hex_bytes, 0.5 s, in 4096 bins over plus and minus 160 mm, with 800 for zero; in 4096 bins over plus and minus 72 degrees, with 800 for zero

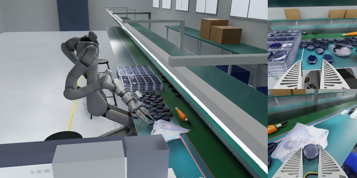R 102 747 1430, 68 60 -41, -51 1 -86, 51. L -98 723 2008, 88 47 8, 9 0 -100, 65. Camera 806, 0 34 94, 100 0 0

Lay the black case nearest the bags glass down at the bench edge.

7FA6D86B382297C3A2E90800800800800800800740
